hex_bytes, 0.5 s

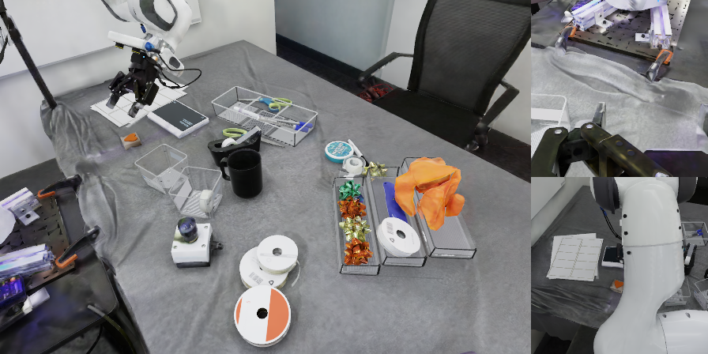R -415 453 774, -48 52 -71, -83 0 56, 87. Camera 611, -4 68 74, 100 6 0

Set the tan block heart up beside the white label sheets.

6D9A9F70CD1F857560046
